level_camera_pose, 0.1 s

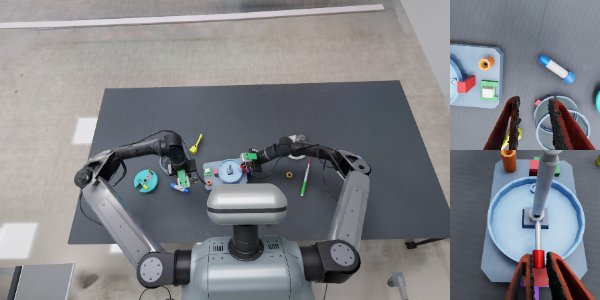R 63 1072 387, -70 71 -10, -15 0 99, 8. L -182 972 312, 3 99 -14, -98 0 -21, 23. Camera 1189, -2 92 40, 100 2 0
R516768347430571490485500599008 L454743328503599486402500479023

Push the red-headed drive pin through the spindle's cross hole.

R516769347430571490485499599000
